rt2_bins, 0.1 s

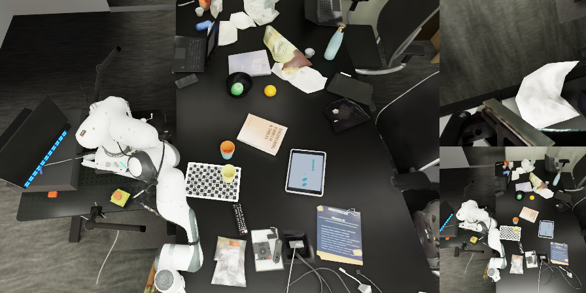R 258 -622 7, 0 1 -100, 30 96 1, 85. Camera 461 -681 1495, 3 46 -89, 100 -7 0

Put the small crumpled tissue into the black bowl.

0 128 128 127 128 128 128 129
